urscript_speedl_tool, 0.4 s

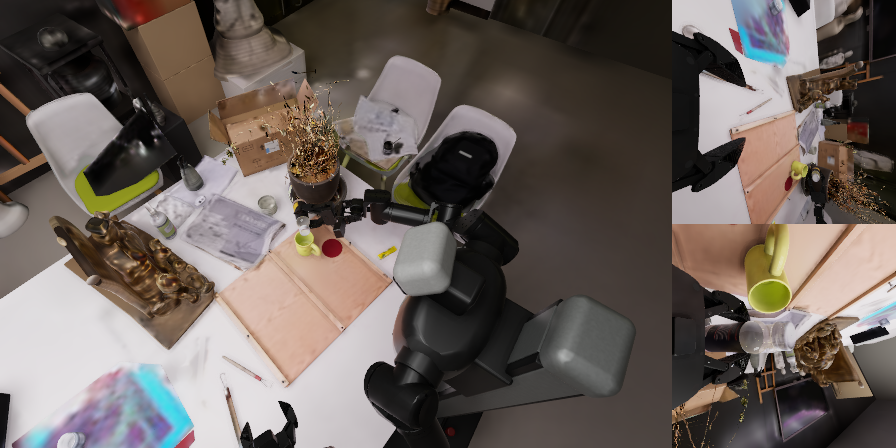R -156 1210 759, -94 33 5, -30 -91 28, 54. L -209 1122 59, -44 57 70, 85 0 53, 92. Camera 1356, 0 86 52, 100 0 0

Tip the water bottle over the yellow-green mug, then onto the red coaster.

speedl(in_tool([0.043, -0.051, -0.117, -0.01, -0.03, 1.12]), a=5) # right
rq_move(219) # right
speedl(in_tool([0.000, 0.000, 0.000, 0.00, 0.00, 0.00]), a=5) # left
rq_move(0) # left
